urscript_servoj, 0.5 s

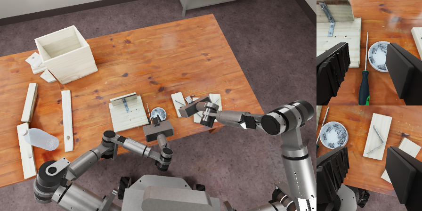R joints 43 86 112 88 128 -9 -137, 465 -73 189, 34 23 -91, 58 -82 0, 45. L joints 20 103 -16 -83 -7 122 -114, 396 100 133, 71 28 -65, 36 -93 -1, 45. Camera 52 52 1172, 38 3 -92, 10 -100 1
servoj([0.7557, 1.5028, 1.9552, 1.5286, 2.2292, -0.1511, -2.3970]) # right
rq_move(95) # right
servoj([0.3548, 1.7941, -0.2720, -1.4424, -0.1141, 2.1275, -1.9935]) # left
rq_move(95) # left

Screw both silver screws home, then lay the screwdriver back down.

halt
